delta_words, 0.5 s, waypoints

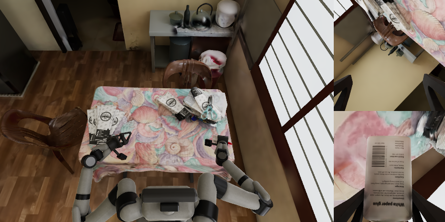R 402 1228 555, 28 75 60, 6 -63 77, 55. L -217 1042 505, 55 36 76, -68 72 15, 89. Camera 1318, 2 84 54, 100 -2 0

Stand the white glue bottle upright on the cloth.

R left 4 up 7 near 6 tipnear 6 ccw 11 tipright 19 close 12 L right 15 down 27 away 22 tipaway 4 tipright 7 close 1
